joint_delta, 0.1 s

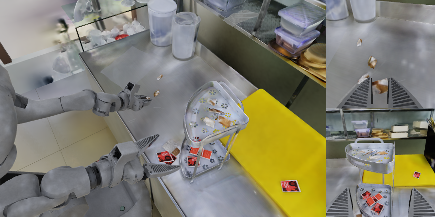R joints -129 4 7 -162 6 -16 6, 330 -258 318, 92 0 -38, -2 -100 -3, 119. L joints 71 -4 20 -111 -16 32 46, 490 163 74, 72 27 -63, 35 -94 0, 33. Camera 126 -553 983, 34 53 -78, 84 -54 0

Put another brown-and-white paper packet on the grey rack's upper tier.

L530581521374493585436496
